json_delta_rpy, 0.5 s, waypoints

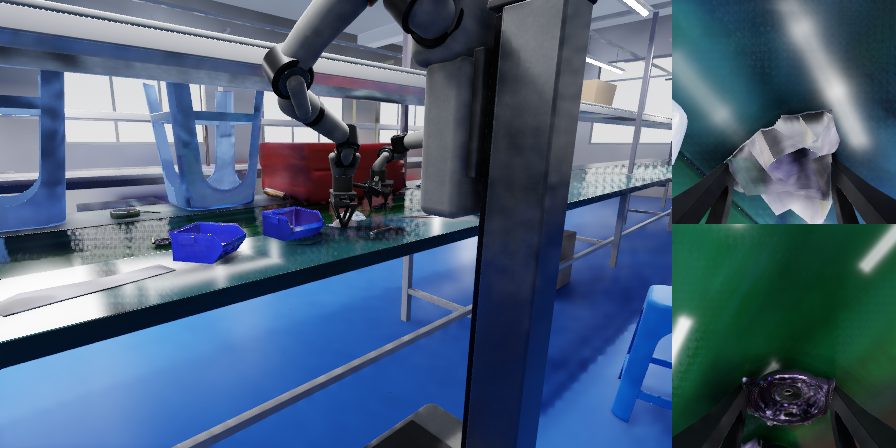R 514 -293 12, 6 -8 -99, 81 58 0, 49. L 372 -8 12, 0 0 -100, -86 51 0, 57. Camera -455 676 237, 76 -61 -21, -62 -78 0

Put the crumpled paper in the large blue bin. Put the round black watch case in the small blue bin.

{"right": {"position": {"x": -0.1, "y": -2.8, "z": 2.6}, "rotation": {"roll": -0.6, "pitch": 0.3, "yaw": -0.3}, "grip": 0.51}, "left": {"position": {"x": 0.2, "y": 0.1, "z": 2.3}, "grip": 0.60}}
